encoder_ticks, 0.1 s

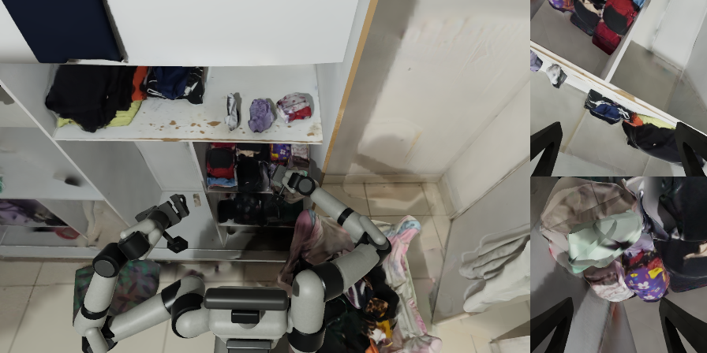R joints -55 47 -55 -105 -54 -12 -61, 555 -121 -191, 54 0 -84, 36 90 24, 70. L joints 40 77 127 -136 32 -35 -91, 279 240 91, 80 -4 -60, -27 86 -43, 89. Camera -137 -41 920, 53 1 -85, 2 -100 0
1422,2586,1423,851,1430,1913,1349,70,2504,2922,3496,502,2416,1650,1008,89

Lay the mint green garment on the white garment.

1420,2594,1421,846,1438,1912,1338,72,2504,2922,3496,502,2416,1650,1008,89
